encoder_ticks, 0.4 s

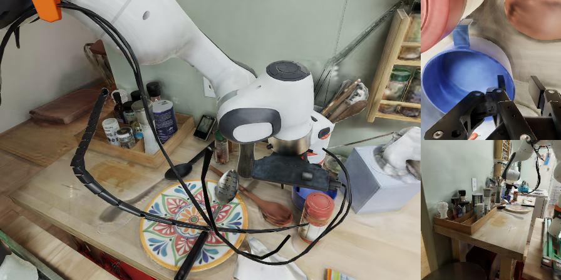R joints -37 34 -6 -106 22 152 -67, 511 -468 42, 21 -7 -97, -9 99 -9, 34. Camera 35 -540 528, 68 44 -58, 49 -87 -8
1627,2440,1977,842,2297,3772,1288,34

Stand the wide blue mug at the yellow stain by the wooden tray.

1628,2453,1977,853,2301,3780,1282,0
